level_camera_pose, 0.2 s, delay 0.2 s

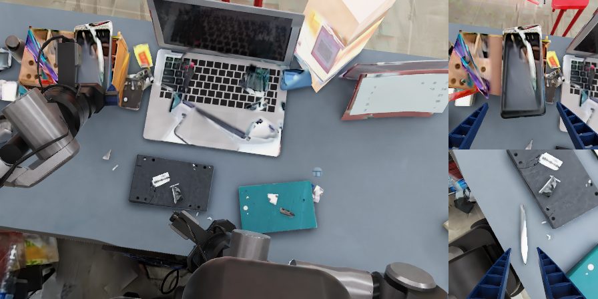R -45 1109 49, -30 93 22, 59 0 81, 37. L -290 1011 357, -2 82 57, 100 1 3, 100. Camera 1163, 0 98 22, 100 0 0
R489777262470593522559500581037 L428753339498582557600501503100

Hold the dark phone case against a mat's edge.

R489781262469593522559500581037 L428756341498582557600501503101
